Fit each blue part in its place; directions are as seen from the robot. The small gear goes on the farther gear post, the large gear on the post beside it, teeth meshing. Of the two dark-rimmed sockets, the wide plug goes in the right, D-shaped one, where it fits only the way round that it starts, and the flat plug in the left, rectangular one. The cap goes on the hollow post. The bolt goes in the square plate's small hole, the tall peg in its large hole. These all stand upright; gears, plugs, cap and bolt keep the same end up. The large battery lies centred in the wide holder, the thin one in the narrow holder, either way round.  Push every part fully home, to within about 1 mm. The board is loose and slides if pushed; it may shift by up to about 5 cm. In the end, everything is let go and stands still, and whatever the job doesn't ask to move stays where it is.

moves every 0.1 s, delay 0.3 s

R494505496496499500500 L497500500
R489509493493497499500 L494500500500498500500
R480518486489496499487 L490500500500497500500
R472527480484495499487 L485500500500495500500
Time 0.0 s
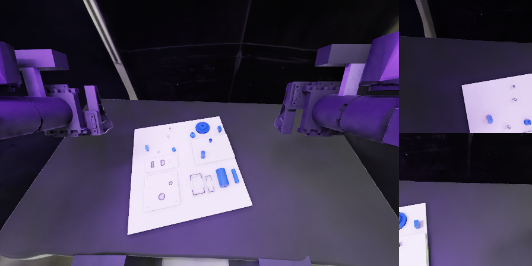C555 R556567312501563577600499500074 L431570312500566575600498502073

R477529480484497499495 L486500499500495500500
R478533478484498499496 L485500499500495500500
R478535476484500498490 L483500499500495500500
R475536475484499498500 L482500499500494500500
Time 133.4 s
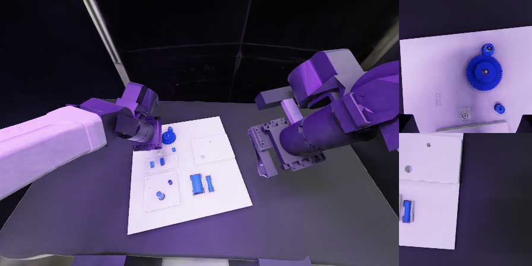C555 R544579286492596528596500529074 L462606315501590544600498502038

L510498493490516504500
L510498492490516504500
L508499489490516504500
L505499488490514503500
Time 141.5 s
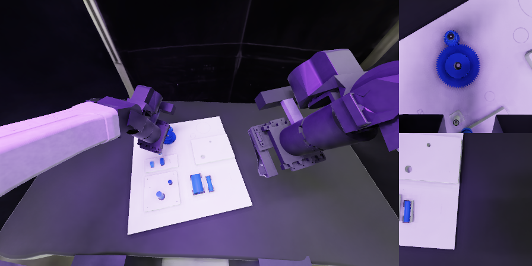C555 R544579286492596528596500529074 L461613313512593535595500468010

L497491508508499498490
L497495506507499498490
L497497504506498498490
L497495504506498498490
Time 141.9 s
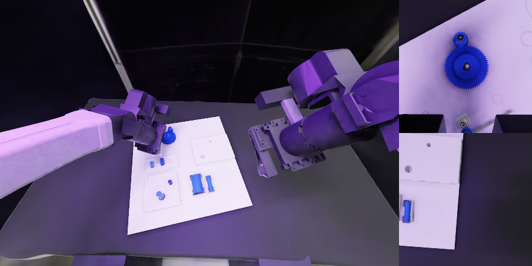C555 R544579286492596528596500529074 L460614315513591540595500470010

L497495504504499499490
L497495504504499499490
L497495504503499499490
L497495504503499499490
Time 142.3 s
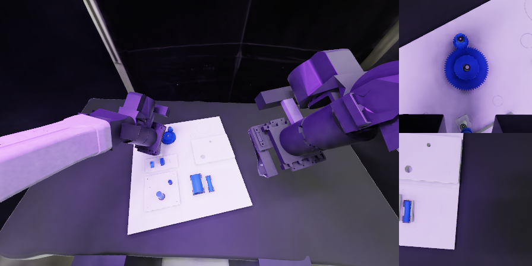C555 R544579286492596528596500529074 L460614315514589543595500470010

L497495504503499499490
L497495504503499499490
L498495503503499500490
L499496502
L499496500
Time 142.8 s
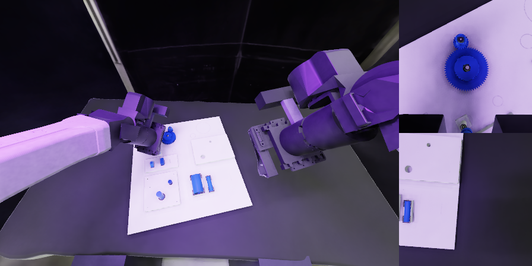C555 R544579286492596528596500529074 L459614315515589544595499470010

L499495499
L499496499
L499497498
L500499498
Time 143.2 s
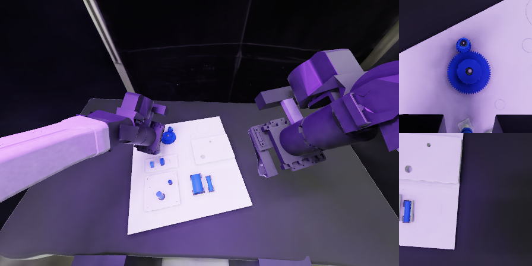C555 R544579286492596528596500529074 L459614316515588545596499471010

L500501498
L500501498
L500501498
L500501498
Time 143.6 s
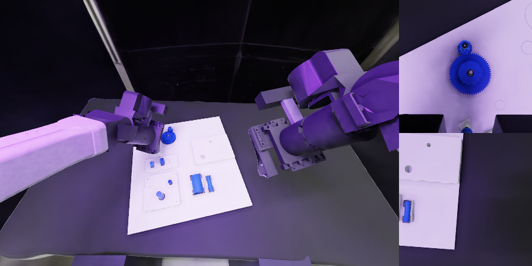C555 R544579286492596528596500529074 L459613316514588546596500471010

L500501498
hold
hold
hold
hold
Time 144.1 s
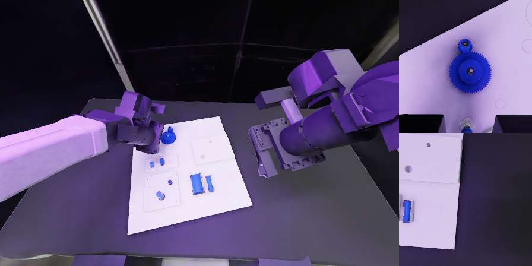C555 R544579286492596528596500529074 L459613316514588546596500471010

hold
L500501500499499499490
L500502500499498499490
L501503500
L501504500
L501505501
L501506502498499499490
L502506503
L502507504
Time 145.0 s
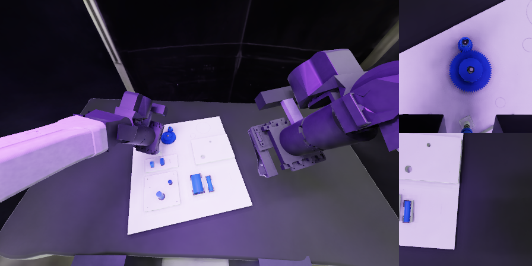C555 R544579286492596528596500529074 L459613315514588545596500471010

L502507505
L502507505
L502506505
L502506504
L502506505494499501490
L502506505489499502490
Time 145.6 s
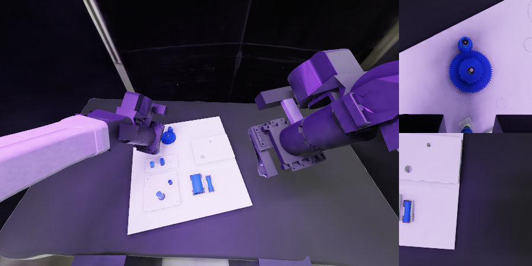C555 R544579286492596528596500529074 L459614316514589544596500471010

L502507504486499504490
L501508500484499504490
L501509499486499504490
L500510498487499504490
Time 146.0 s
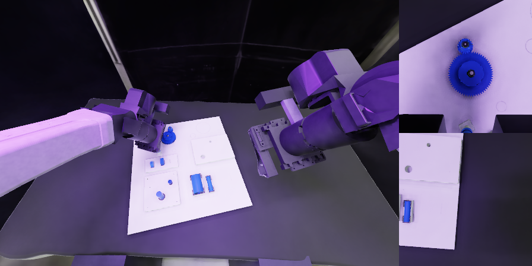C555 R544579286492596528596500529074 L459614317512592537596500471010

L500510498491499503490
L499509498494498502490
L499509498496498501490
L499508499497498501490
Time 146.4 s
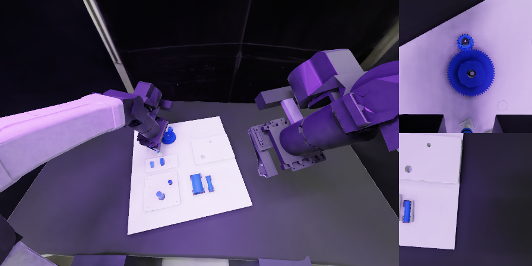C555 R544579286492596528596500529074 L459614317508596527596500472010

L500508500497499500490
L500508500
L500507500
L500504499
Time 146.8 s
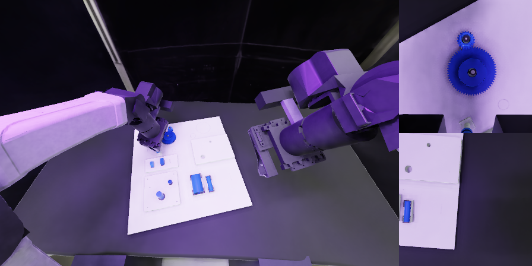C555 R544579286492596528596500529074 L459615317508597525596500472010

L500502499
L500502499
L500502499
L500502499
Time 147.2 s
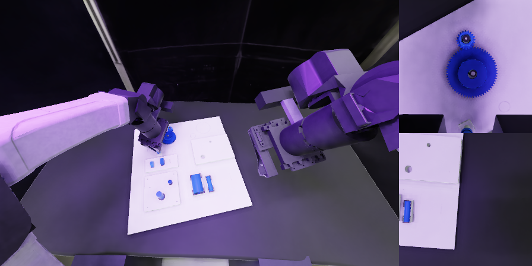C555 R544579286492596528596500529074 L459616317507597524596500472010

L500502499
L501502499
L500502499
L500502499
L500502499
L500502499
L500501500500500501516
L500500500500500501516
L500498500500500500515
L499493501
L500483503
L501477504503500500500
L501470505504500499500
